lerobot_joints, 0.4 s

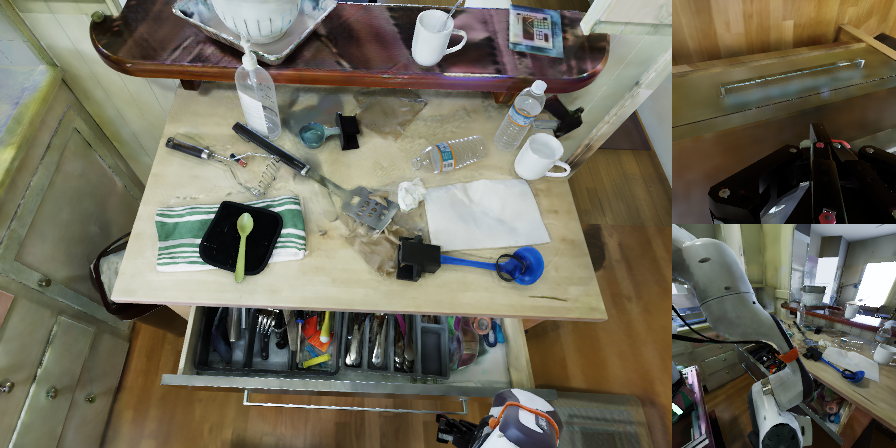R joints -39 34 -17 -125 61 132 -107, 342 -355 -145, 36 37 -86, -7 93 37, 0. Camera 309 -111 802, 46 3 -89, 9 -100 1
{"j1.pos": -39.5, "j2.pos": 33.6, "j3.pos": -16.5, "j4.pos": -125.5, "j5.pos": 61.5, "j6.pos": 132.4, "j7.pos": -107.2, "grip.pos": 0}

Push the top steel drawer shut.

{"j1.pos": -34.9, "j2.pos": 40.1, "j3.pos": -11.5, "j4.pos": -112.3, "j5.pos": 64.0, "j6.pos": 133.6, "j7.pos": -95.6, "grip.pos": 0}
